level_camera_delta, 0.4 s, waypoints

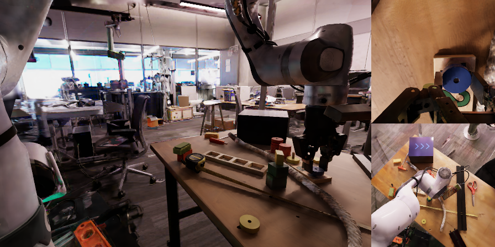R 345 232 458, 1 100 -1, -99 1 -14, 35. Camera 265, -1 22 98, 100 3 0

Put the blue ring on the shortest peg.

R497498500500500501490
